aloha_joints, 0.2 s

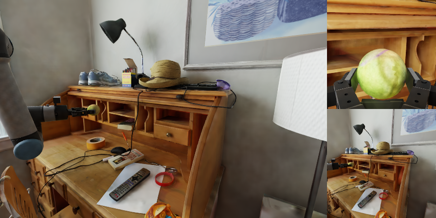R joints -196 -62 142 -258 -96 0, 525 -36 295, 93 -37 -3, -37 -93 1, 59. Camera 124 -753 444, 83 52 -18, 53 -85 1
[-3.415, -1.086, 2.480, -4.505, -1.678, 0.001, 0.70]

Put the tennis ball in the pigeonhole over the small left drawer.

[-3.216, -0.997, 2.285, -4.410, -1.729, 0.003, 0.23]
